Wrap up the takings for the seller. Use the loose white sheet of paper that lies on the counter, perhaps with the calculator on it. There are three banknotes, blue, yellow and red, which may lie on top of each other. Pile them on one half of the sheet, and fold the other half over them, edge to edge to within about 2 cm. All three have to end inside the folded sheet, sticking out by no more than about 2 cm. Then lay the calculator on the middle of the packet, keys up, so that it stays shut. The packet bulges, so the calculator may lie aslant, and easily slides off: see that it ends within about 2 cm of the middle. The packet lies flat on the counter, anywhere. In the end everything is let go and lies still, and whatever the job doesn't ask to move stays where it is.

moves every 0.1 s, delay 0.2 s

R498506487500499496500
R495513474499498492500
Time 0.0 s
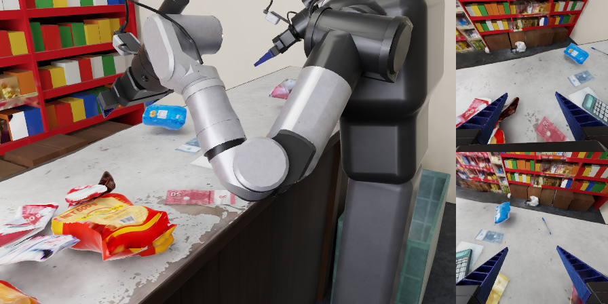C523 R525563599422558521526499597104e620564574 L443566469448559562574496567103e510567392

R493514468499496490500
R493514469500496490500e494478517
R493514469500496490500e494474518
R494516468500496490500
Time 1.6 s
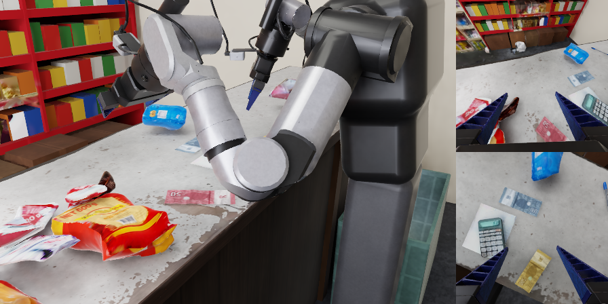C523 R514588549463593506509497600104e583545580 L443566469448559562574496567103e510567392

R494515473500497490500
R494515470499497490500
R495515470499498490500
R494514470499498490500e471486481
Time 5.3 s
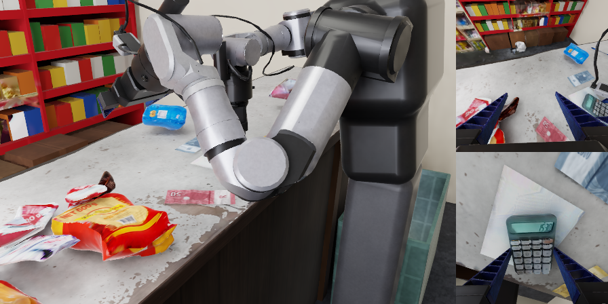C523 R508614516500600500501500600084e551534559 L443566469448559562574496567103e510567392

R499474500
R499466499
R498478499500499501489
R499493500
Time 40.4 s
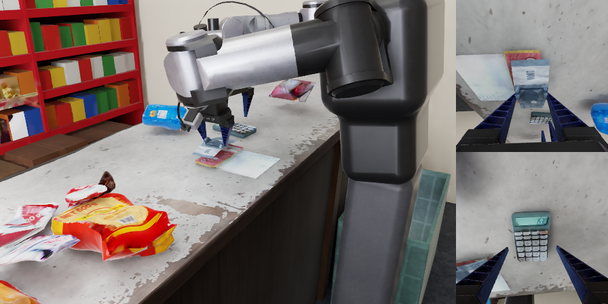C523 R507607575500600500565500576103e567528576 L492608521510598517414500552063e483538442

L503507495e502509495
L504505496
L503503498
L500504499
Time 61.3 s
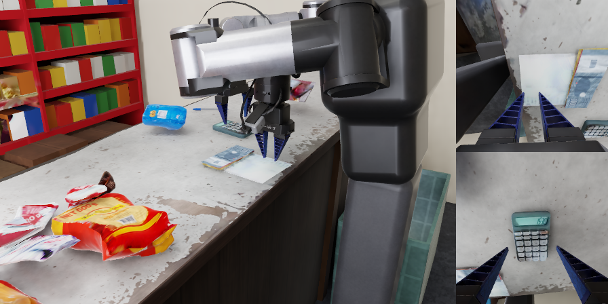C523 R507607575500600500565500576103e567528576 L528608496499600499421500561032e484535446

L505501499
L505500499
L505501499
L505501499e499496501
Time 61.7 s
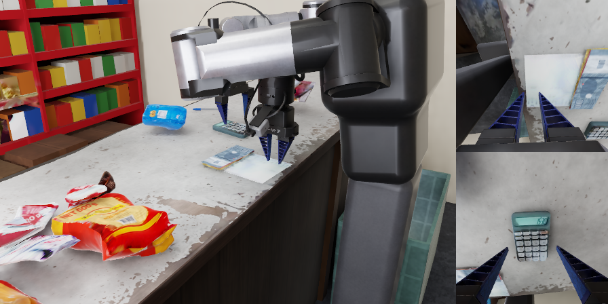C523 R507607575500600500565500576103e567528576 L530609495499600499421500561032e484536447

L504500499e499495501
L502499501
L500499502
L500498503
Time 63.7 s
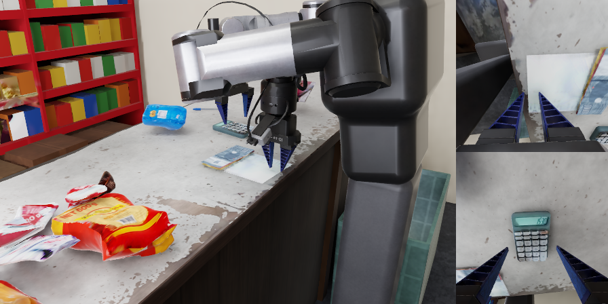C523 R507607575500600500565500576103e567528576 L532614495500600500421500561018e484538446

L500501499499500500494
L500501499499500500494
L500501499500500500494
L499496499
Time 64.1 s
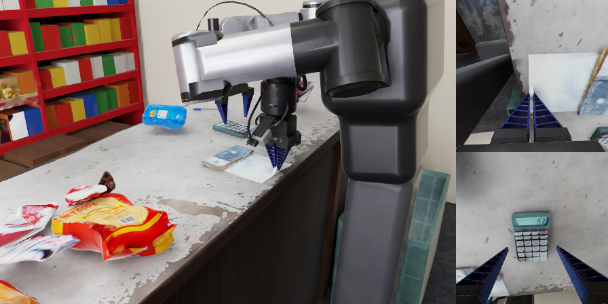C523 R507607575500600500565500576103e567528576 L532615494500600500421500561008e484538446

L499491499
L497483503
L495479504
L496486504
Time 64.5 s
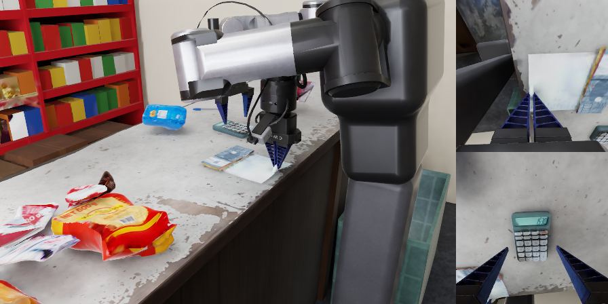C523 R507607575500600500565500576103e567528576 L532611494500600500421501561008e484536446

L498495502
hold
hold
hold
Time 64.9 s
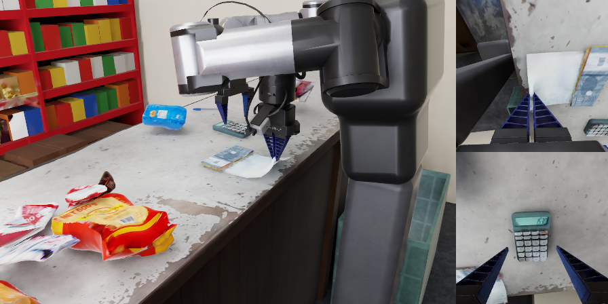C523 R507607575500600500565500576103e567528576 L531608495500600500421500561008e483533446

L495489504
L490479508
L484476514
L482478514
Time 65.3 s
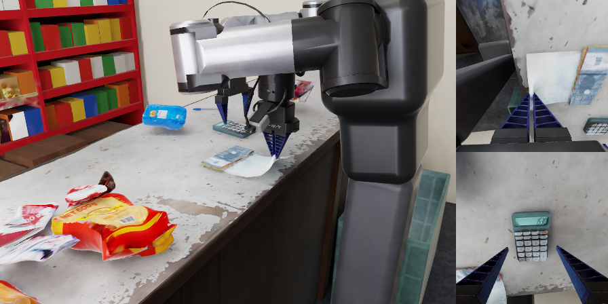C523 R507607575500600500565500576103e567528576 L529604496500600500421500562008e483531446

L480481516
L479483517
L477487517
L476491518e501487504
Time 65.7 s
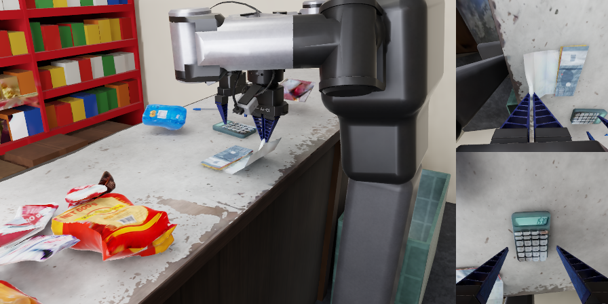C523 R507607575500600500565500576103e567528576 L522596502500600500422500562008e483526447

L478496517e501490505
L481500514
L486501511
L492501506
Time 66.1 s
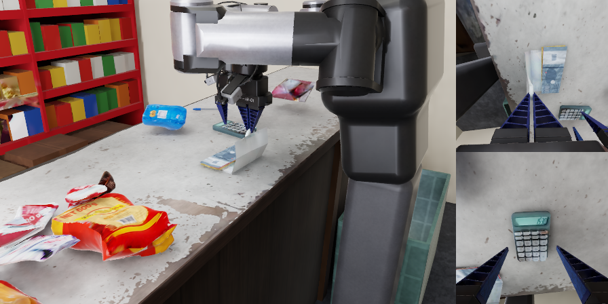C523 R507607575500600500565500576103e567528576 L513593509500600500421500562008e483523448

L494503505
L494504505
L494504505
L495504504
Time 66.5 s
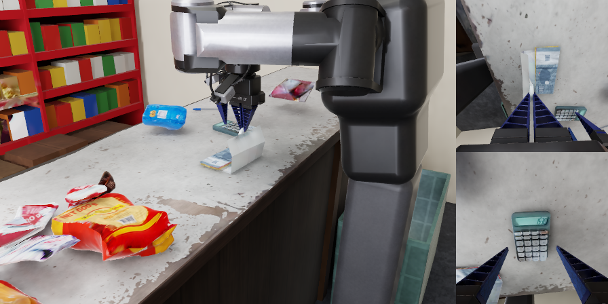C523 R507607575500600500565500576103e567528576 L509594511500600501421500562008e483523449

L496504504e501496503
L496503504e501495503
L495502503
L495502503
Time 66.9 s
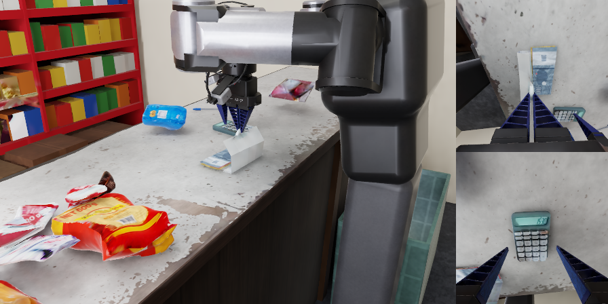C523 R507607575500600500565500576103e567528576 L508595513500600500421500562008e483523450

L497502503
L499502502
hold
hold
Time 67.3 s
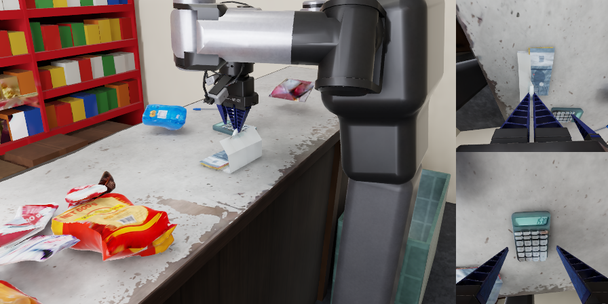C523 R507607575500600500565500576103e567528576 L506595514500600500421500561008e483522450

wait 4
L491508506
L483515513
L488511508
L491512506
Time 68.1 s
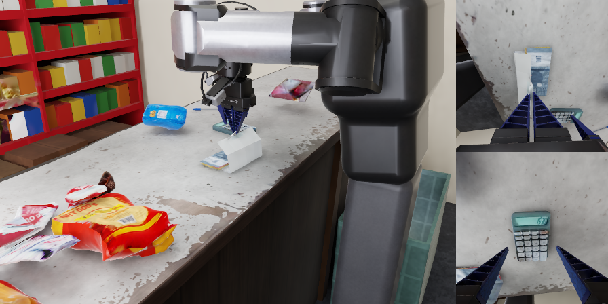C523 R507607575500600500565500576103e567528576 L503599517500600501422499562008e484524451

L491516507
L491516505
L495509503
L496508502
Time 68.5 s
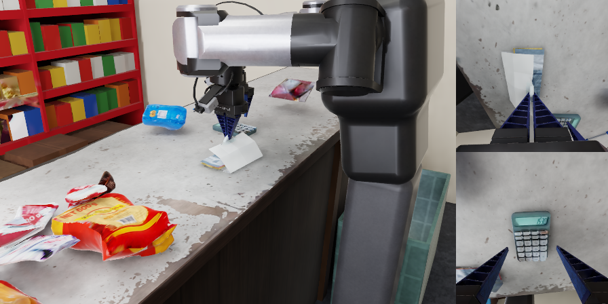C523 R507607575500600500565500576103e567528576 L499604519500600501421500562008e485526453

L497509502
L497509501
L498508501
L498507501
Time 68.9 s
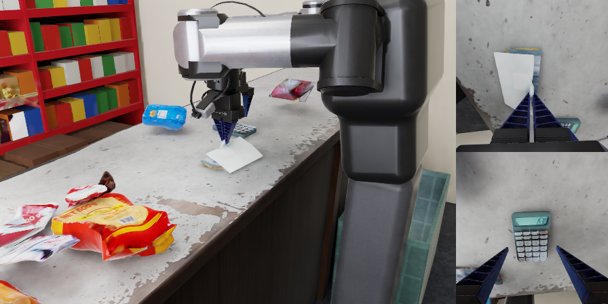C523 R507607575500600500565500576103e567528576 L498607520500600501421500561008e485528454

L499506501
L499505501
L498505501
L498505500
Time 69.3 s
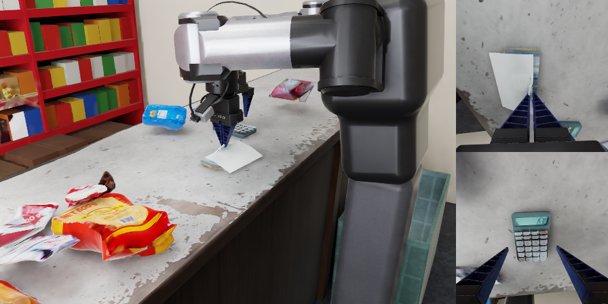C523 R507607575500600500565500576103e567528576 L497609521500600501421500561008e486530455

L499503500
hold
hold
hold
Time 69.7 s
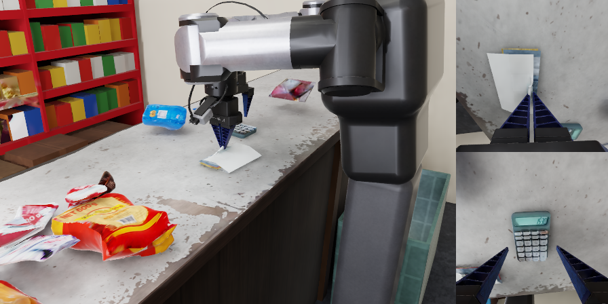C523 R507607575500600500565500576103e567528576 L497611521500600500421500561008e486530455

L500500500500500500516
L500500500500500500516
L500500500500500500512
hold
hold
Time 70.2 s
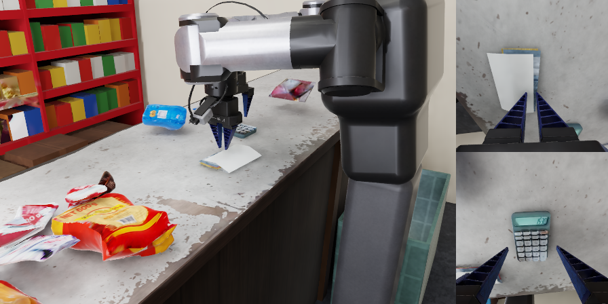C523 R507607575500600500565500576103e567528576 L497611521500600500421500561022e486530455

hold
hold
L500493500
L500485500
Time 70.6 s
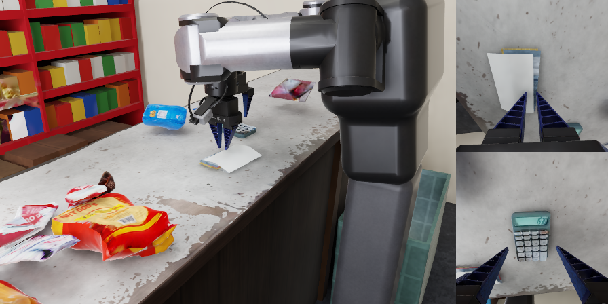C523 R507607575500600500565500576103e567528576 L497611521500600500421500561022e486530455

L499473498
L497466495
R500506500 L496464493
R500513501 L496465492
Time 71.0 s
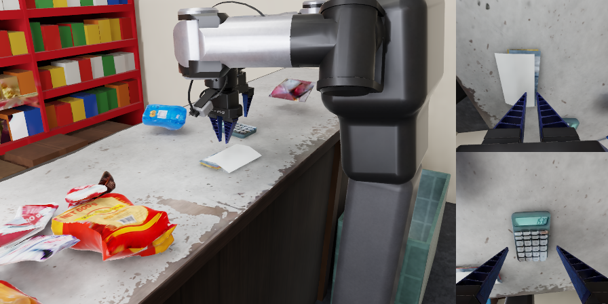C523 R507607575500600500565500576103e566529576 L497602520500600500421500561022e485526453

R501516501 L493472483
R501515500 L491479476
R501513500 L489489470
R501514500 L489496468
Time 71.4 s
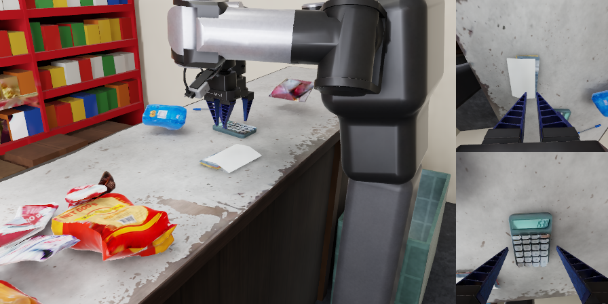C523 R507612575500600500565500576103e566531575 L494590513500600500421500561022e483520446

R500509500500501500463 L489500466
R501503500500501500463 L490500467
R500500500500500500477 L490499468
R500500500500500500483 L490499468
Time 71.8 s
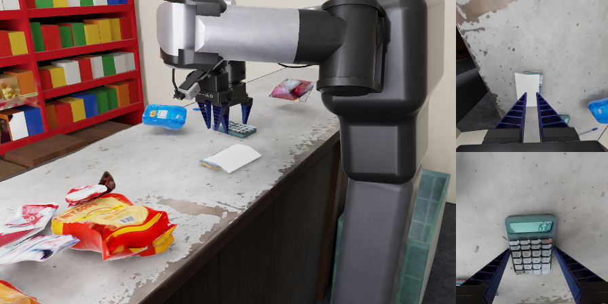C523 R507615575500600500566500575084e566532575 L489590499500600500421500561022e480518433

R500493500500500500483 L489499467
R500486500500500500483 L489500467
R499489500 L494499481
R498485499 L495499484
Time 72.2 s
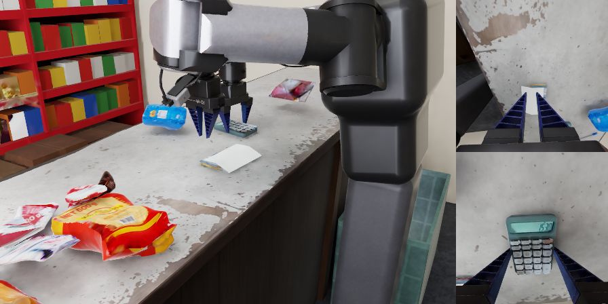C523 R507613575500600500566500575084e566531575 L484590486500600500421500561022e480517420

R499479499 L494499481
R498476500 L493500479
R499487499 L497499489
R499496499 L497499491
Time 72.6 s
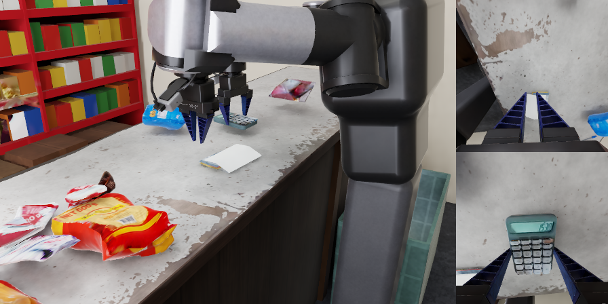C523 R507606575500600500566500575084e567529576 L481590478500600500421500561022e482515412

L497499490
L497499490
L498499492
L498499494
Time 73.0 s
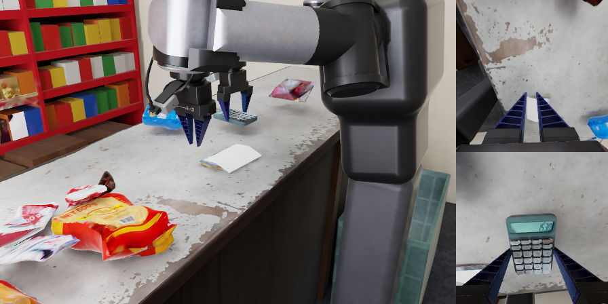C523 R507605575500600500566500575084e567527576 L480590475500600500421500561022e483514408

L498499495
L498499495
L498499495
L498499495
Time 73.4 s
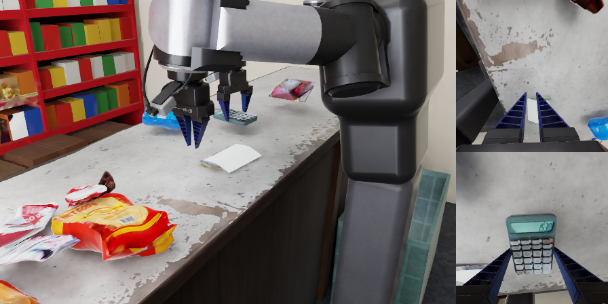C523 R507605575500600500566500575084e567527576 L479590472500600500421500561022e484514406

L499499496
L500499498
Re499495500
Re499495500
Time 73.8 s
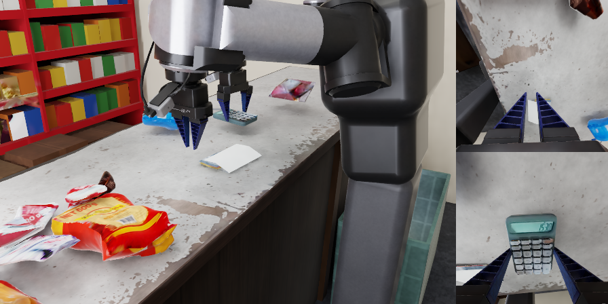C523 R507605575500600500566500575084e567527576 L478590471500600500421500561022e484513404

R501500503
hold
hold
hold
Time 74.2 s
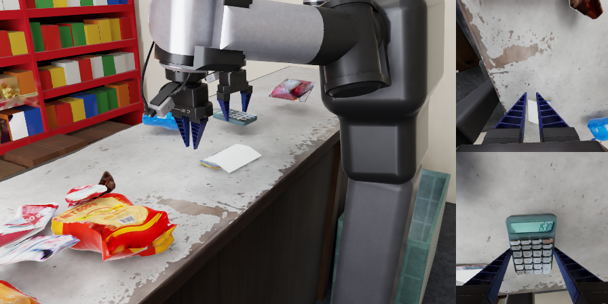C523 R507605575500600500566500575084e567526576 L478590471500600500421500561022e484513404

hold
hold
hold
R499500490500508500490
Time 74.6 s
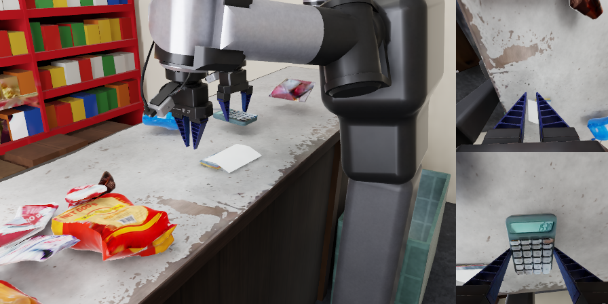C523 R507605575500600500566500575084e567526576 L478590471500600500421500561022e484513404

R499500481500516500490
R499500476500516500490
R499500475500516500490
R498500475500517500490
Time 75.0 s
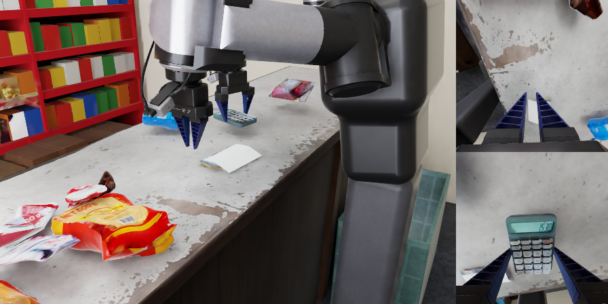C523 R506605569500600500579500561084e567526576 L478590471500600500421500561022e484513404

R498500475500517500490
R498500476500517500490
R498500476500516500490
R498499476500516501490
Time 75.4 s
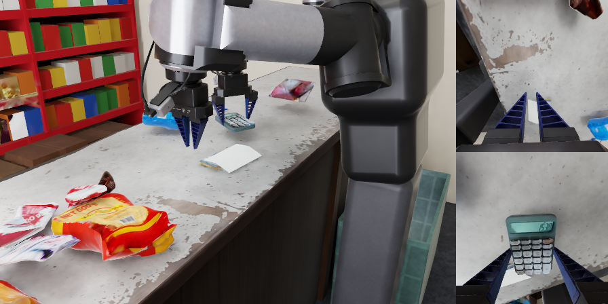C523 R506605559501600500593499537084e566527576 L478590471500600500421500561022e484513404

R498499475500517501490
R498500475500517500490
R498500475500516500490
R498499476500516500490
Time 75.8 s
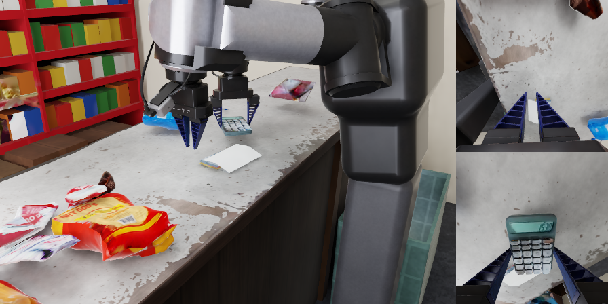C523 R505605549500600500599500511084e565527574 L478590471500600500421500561022e484513404

R499499476500517500490
R499500476500517501490
R499500476500516501490e494508494
R499500476500516500490e493508492
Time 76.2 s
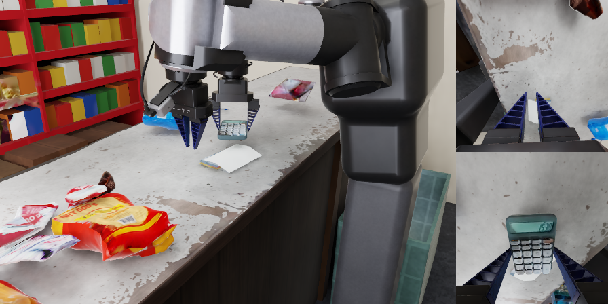C523 R504604539500600500599500484084e562528572 L478590471500600500421500561022e484513404

R499500474499517500490
R498500475500517500490
R498499476500517500490
R499499476500517500490
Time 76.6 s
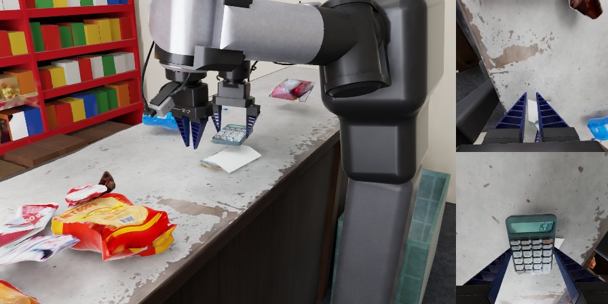C523 R504604529500600500591500458084e559530569 L478590471500600500421500561022e484513404

R499500478501516500490
R500500486501508500490
R500504490500503500490
R499508491500503500490
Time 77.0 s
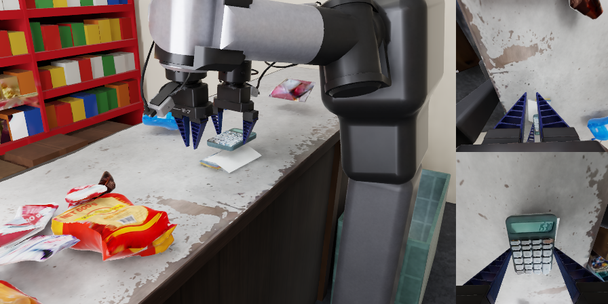C523 R503604521500600500580500440084e556531565 L478590471500600500421500561022e484513404

R500509490
R500507492500502500490
R500505494
R500505495500501500490
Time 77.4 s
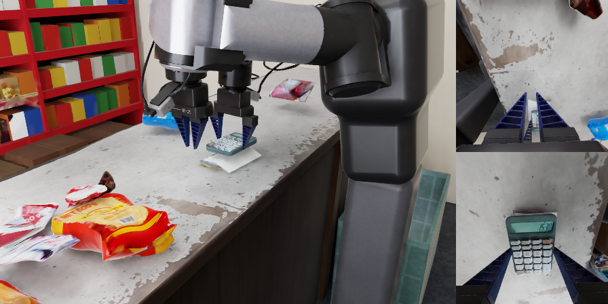C523 R503607517500600500578500437084e555532564 L478590471500600500421500561022e484513404

R500504496
R500505497
R499506499
R500507500
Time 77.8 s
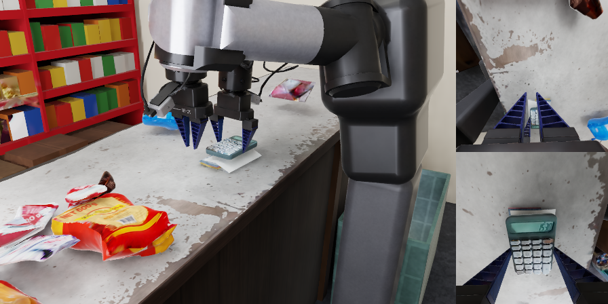C523 R503608515500600500577500436084e554533563 L478590471500600500421500561022e484513404

R500504500
R500502500
hold
hold
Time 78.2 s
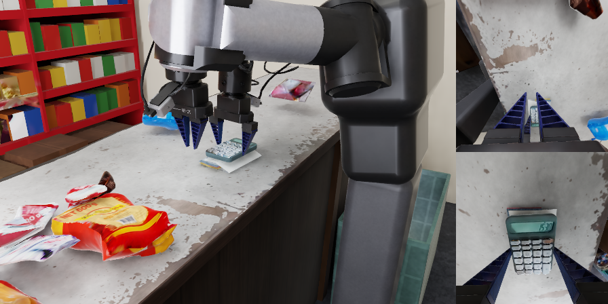C523 R503610515500600500577500436084e554534562 L478590471500600500421500561022e484513404

R500501500500501500520
R500501500500501500520
R500501500500500500515
hold
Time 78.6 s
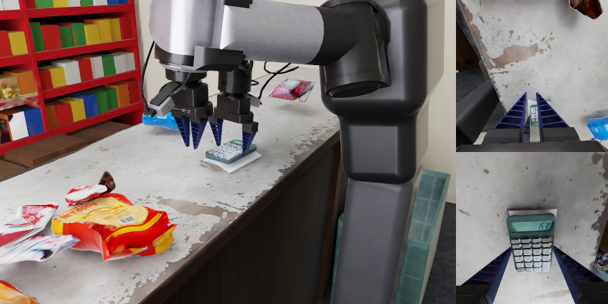C523 R503610516500600500577500436101e554534562 L478590471500600500421500561022e484513404

hold
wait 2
R500487500
R500474500
R504468500
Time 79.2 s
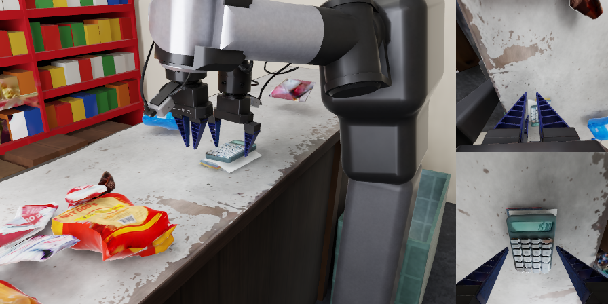C523 R503609516501600500577500436103e554533563 L478590471500600500421500561022e484513404

R511471500
R513473500
R513473500
R513472501
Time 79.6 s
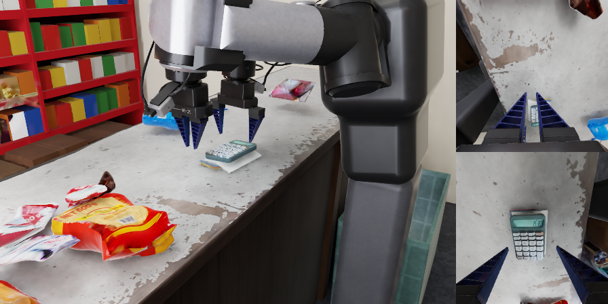C523 R507597516500600500576500436103e555527565 L478590471500600500421500561022e484513404

R513472501
R507483500e503483504
R502494500e501489501
hold
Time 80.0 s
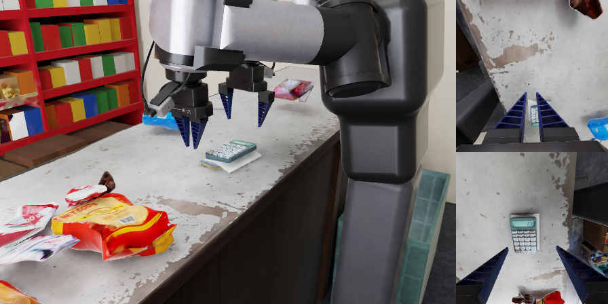C523 R511588516500600499577500436103e557523568 L478590471500600500421500561022e484513404

hold
hold
hold
hold
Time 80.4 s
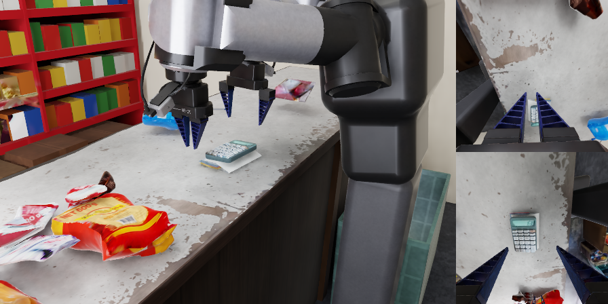C523 R512587516500600500577500436103e557521568 L478590471500600500421500561022e484513404

hold
hold
hold
hold
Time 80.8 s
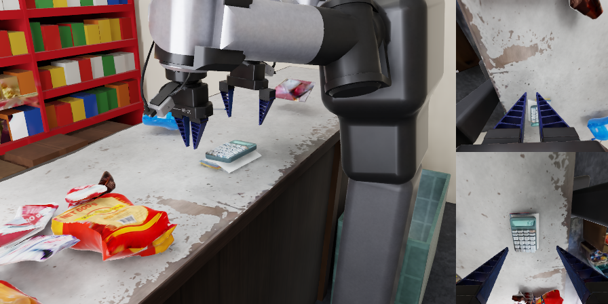C523 R512587516500600500577500436103e557521568 L478590471500600500421500561022e484513404

hold
hold
hold
hold
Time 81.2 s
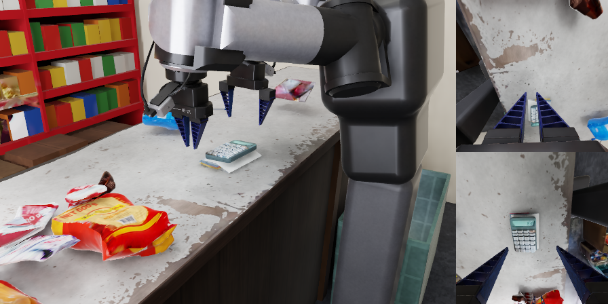C523 R512587516500600500577500436103e557521568 L478590471500600500421500561022e484513404

done
